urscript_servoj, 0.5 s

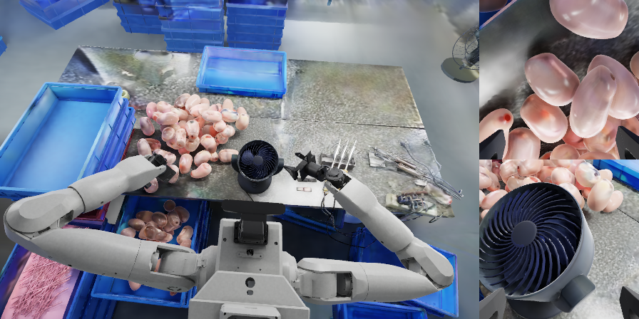R joints -20 -81 20 133 -80 -31 6, 487 -174 312, 57 70 -43, 78 -62 1, 83. L joints -10 117 -7 -126 -79 -51 16, 449 423 185, 29 16 -94, 50 81 29, 80. Camera -94 35 1304, 50 2 -87, 7 -100 2
servoj([-0.3494, -1.4166, 0.3489, 2.3257, -1.4017, -0.5447, 0.1083]) # right
rq_move(21) # right
servoj([-0.1764, 2.0376, -0.1234, -2.2034, -1.3770, -0.8941, 0.2743]) # left
rq_move(27) # left

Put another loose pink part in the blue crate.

rq_move(16) # right
servoj([-0.3750, 2.1891, 0.0435, -2.0549, -1.4392, -0.8216, 0.1270]) # left
rq_move(22) # left
